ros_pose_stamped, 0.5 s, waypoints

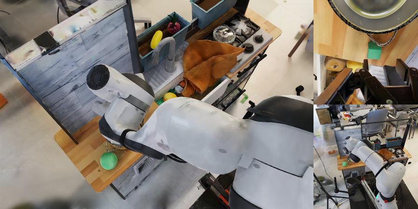R 730 124 83, 7 -33 -94, 96 28 -2, 53. Camera 345 360 944, 34 -30 -89, -67 -74 0
pose: {position: {x: 0.7296, y: 0.1244, z: 0.0829}, orientation: {x: 0.591, y: 0.789, z: -0.111, w: 0.129}}
gripper: {position: 0.0532}

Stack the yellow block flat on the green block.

pose: {position: {x: 0.6845, y: 0.2243, z: 0.1250}, orientation: {x: 0.385, y: 0.923, z: -0.007, w: 0.004}}
gripper: {position: 0.0530}
